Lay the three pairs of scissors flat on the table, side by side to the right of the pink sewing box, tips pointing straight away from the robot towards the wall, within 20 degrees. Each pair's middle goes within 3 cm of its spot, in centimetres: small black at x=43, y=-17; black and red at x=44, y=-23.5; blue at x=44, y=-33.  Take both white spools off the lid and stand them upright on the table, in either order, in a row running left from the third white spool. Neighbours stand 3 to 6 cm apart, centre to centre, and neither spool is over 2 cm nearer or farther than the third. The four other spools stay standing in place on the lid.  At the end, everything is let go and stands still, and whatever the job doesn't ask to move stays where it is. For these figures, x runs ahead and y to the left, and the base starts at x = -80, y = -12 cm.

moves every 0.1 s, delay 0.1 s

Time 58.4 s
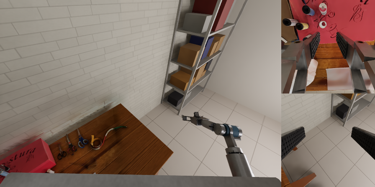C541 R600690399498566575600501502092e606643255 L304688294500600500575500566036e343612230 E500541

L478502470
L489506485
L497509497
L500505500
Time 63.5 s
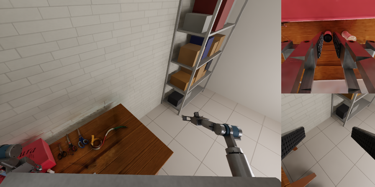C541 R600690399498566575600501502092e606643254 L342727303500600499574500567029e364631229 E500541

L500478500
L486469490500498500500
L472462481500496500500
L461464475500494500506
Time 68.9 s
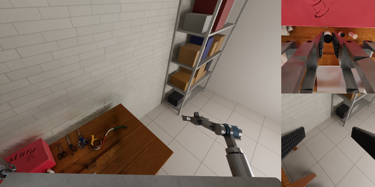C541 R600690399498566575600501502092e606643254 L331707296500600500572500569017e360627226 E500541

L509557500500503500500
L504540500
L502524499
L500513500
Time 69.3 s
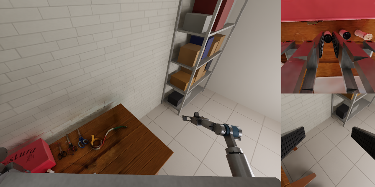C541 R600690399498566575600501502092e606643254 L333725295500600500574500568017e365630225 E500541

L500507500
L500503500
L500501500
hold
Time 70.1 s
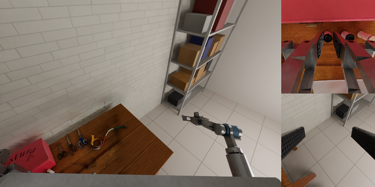C541 R600690399498566575600501502092e606643254 L333727295500600500574500568029e365631225 E500541

L500482500
L498469503501500500500
L496457506502500501500
L494450510503500503540
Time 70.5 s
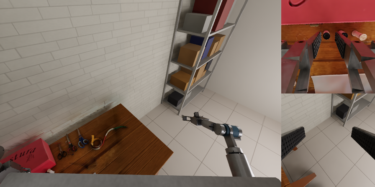C541 R600690399498566575600501502092e606643254 L333714297500600501574499567030e363629225 E500541

L493447512504500504540
L493449512504500504540
L493452512504500504531
L495463510503501504519e498500510
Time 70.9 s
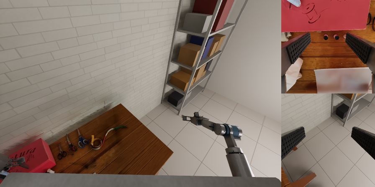C541 R600690399498566575600501502092e606643254 L330691302494600507574500567085e359627226 E500541

L496473508503501503508e500502511
L498486505
L499497501
hold
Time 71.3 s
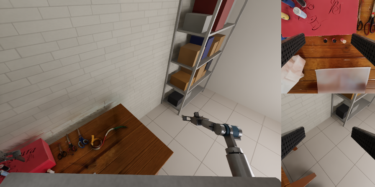C541 R600690399498566575600501502092e606643254 L329684304491599510574500567092e359627228 E500541

hold
hold
hold
hold
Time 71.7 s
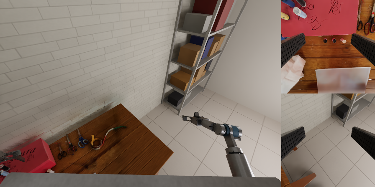C541 R600690399498566575600501502092e606643254 L329684304491599510574500567092e359627228 E500541

hold
hold
hold
hold
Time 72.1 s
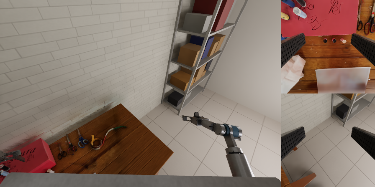C541 R600690399498566575600501502092e606643254 L329684304491599510574500567092e359627228 E500541

hold
hold
hold
hold
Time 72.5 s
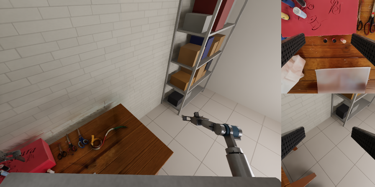C541 R600690399498566575600501502092e606643254 L329684304491599510574500567092e359627228 E500541

done
